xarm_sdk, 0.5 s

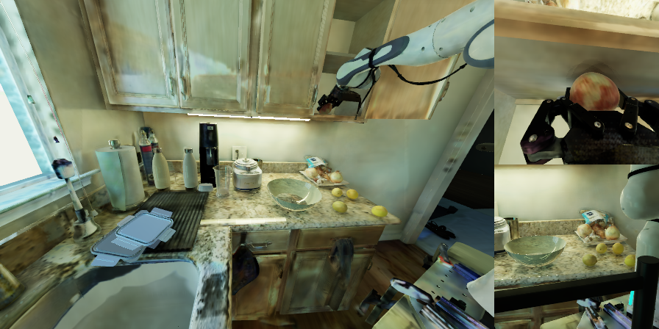R 796 -185 543, 67 -14 -73, 21 98 0, 82. Camera 93 692 473, 86 -40 -33, -41 -91 5
arm.set_servo_cartesian([795.8, -184.7, 542.5, -179.8, 43.2, 168.1])
arm.set_gripper_position(790)

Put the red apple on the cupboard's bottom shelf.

arm.set_servo_cartesian([801.8, -186.7, 538.8, -179.7, 43.8, 168.3])
arm.set_gripper_position(850)
